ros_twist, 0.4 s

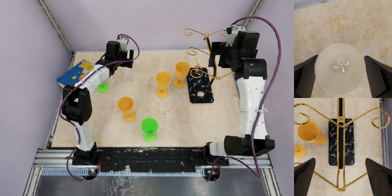R 364 -322 356, 83 0 -55, 0 -100 0, 86. L 534 140 169, 82 -26 -51, -30 -95 0, 79. Camera -162 -15 954, 48 3 -87, 1 -100 -3

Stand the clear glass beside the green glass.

right_twist: {linear: {x: 0.000, y: 0.000, z: 0.000}, angular: {x: 0.00, y: 0.00, z: 0.00}}
right_gripper: {position: 0.087}
left_twist: {linear: {x: 0.001, y: 0.002, z: 0.000}, angular: {x: -0.01, y: 0.01, z: 0.00}}
left_gripper: {position: 0.078}
